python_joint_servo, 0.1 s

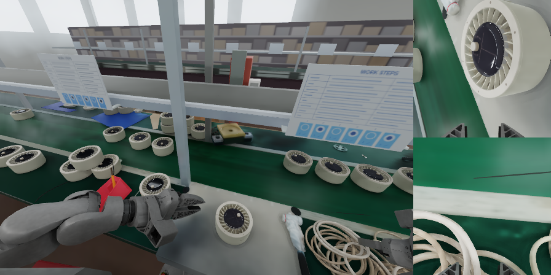R joints -143 -33 59 -142 81 -56 -23, 111 -505 90, 50 -17 -85, -23 -97 6, 29. L joints 116 70 -11 -141 40 -12 -25, 210 50 147, 46 -68 -57, -32 47 -82, 25. Base. Camera -116 26 643, 84 0 -54, 0 -100 0
right.servo_j([-2.492, -0.582, 1.038, -2.479, 1.417, -0.973, -0.404])
right.gripper.move(0.029)
left.servo_j([2.018, 1.219, -0.197, -2.466, 0.690, -0.203, -0.431])
left.gripper.move(0.025)
base.move(0.000, 0.000, 0.000)

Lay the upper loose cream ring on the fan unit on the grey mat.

right.servo_j([-2.490, -0.584, 1.024, -2.472, 1.400, -0.963, -0.395])
left.gripper.move(0.026)
